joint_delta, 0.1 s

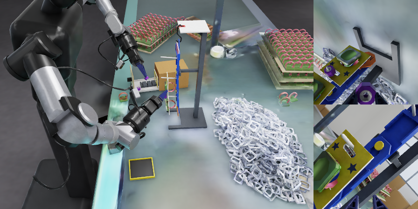R joints -45 -58 83 -91 118 50 36, 436 -58 240, 56 81 16, 46 -47 76, 16. L joints -31 91 -61 -124 -71 -5 81, 346 168 176, 41 -64 -65, 18 75 -64, 19. Camera 384 -1032 962, 1 78 -63, 100 -2 -1

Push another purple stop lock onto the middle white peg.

R457498523551565516533498 L528472500480492590501488
